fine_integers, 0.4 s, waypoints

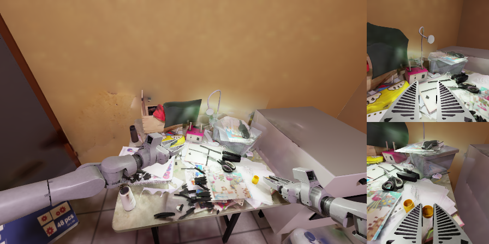R 496 -371 46, 79 22 -58, 25 -97 -3, 26. L 603 59 150, 74 -60 -29, -63 -78 1, 43. Base. Camera 49 31 648, 83 1 -55, 3 -100 2
49637,-37073,4578,-26481,-3205,-13663,2611,60271,5918,14982,21147,-7407,15686,4345,0,0,0

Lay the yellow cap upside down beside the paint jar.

49670,-37460,3920,-26594,-3287,-13744,1575,60634,7004,14971,21449,-7082,15806,4433,-3,-1,0
